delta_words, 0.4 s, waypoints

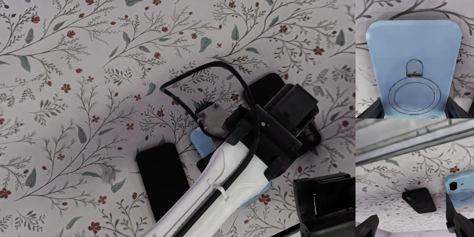R 230 650 72, -7 93 35, -98 -1 -18, 95. L 100 728 113, 0 100 5, 85 -3 53, 75. Camera 746, 1 97 26, 100 -1 0

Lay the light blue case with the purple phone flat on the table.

R left 19 up 2 near 6 tipnear 5 ccw 3 tipleft 5 open 1 L right 2 up 77 away 30 tipaway 12 cw 3 tipright 19 close 40
